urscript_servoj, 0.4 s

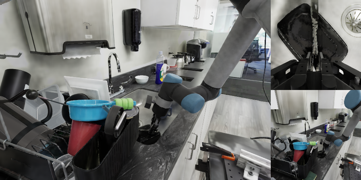R joints -205 -48 118 -172 -77 -48, 591 -61 80, 28 13 -95, 42 -91 0, 17. Camera 311 481 529, 54 -76 -36, -82 -57 -1
servoj([-3.5721, -0.8317, 2.0642, -3.0050, -1.3380, -0.8408])
rq_move(203)

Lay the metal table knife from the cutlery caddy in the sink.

servoj([-3.5719, -0.8243, 2.0587, -3.0098, -1.3391, -0.8403])
rq_move(241)
